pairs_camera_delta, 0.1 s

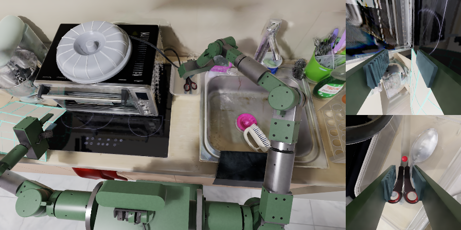R 75 -199 1009, -27 17 95, 90 -29 31, 28. L -521 25 844, 10 -57 82, -7 81 57, 46. Camera 891, -5 -41 -91

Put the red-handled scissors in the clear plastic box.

R: position x=-1 y=+0 z=+1 rotation rx=+0.1 ry=+0.0 rz=+0.0 grip=+17
